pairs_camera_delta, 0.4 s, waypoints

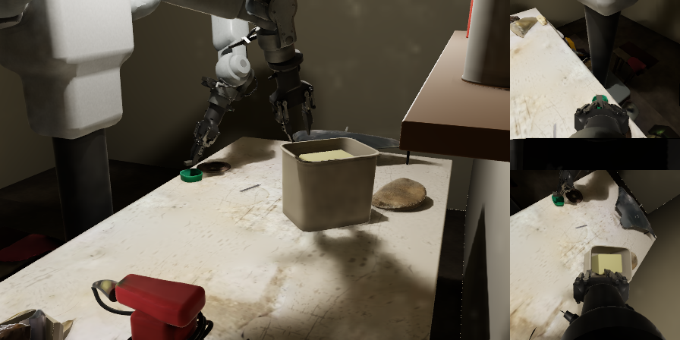R 99 -79 1101, 22 78 59, 88 -41 21, 42. L -179 -27 1439, -43 90 4, -51 -28 81, 17. Camera 505, 0 -94 -33

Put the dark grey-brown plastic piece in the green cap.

R: position x=+0 y=+0 z=+0 rotation rx=+0.0 ry=-0.1 rz=+0.0 grip=+1 | L: position x=-1 y=+30 z=+13 rotation rx=+0.2 ry=-0.2 rz=+0.1 grip=-17
